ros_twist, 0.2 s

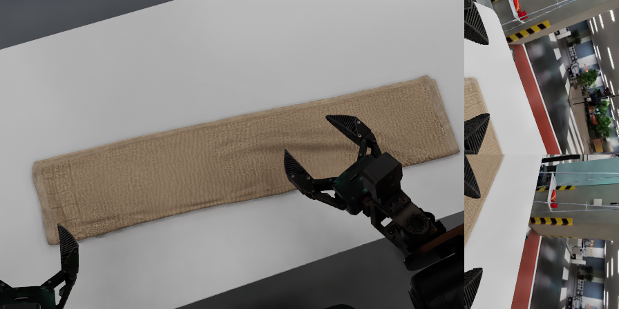R 470 -185 140, 91 33 -26, 36 -93 7, 87. L 450 272 163, 97 -16 -19, -21 -95 -25, 86. Camera 147 41 1084, 32 -10 -94, -31 -95 0

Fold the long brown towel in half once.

right_twist: {linear: {x: -0.053, y: -0.113, z: -0.009}, angular: {x: -0.59, y: 0.25, z: 0.30}}
right_gripper: {position: 0.076}
left_twist: {linear: {x: -0.018, y: -0.030, z: -0.012}, angular: {x: 0.55, y: 0.31, z: -0.35}}
left_gripper: {position: 0.075}
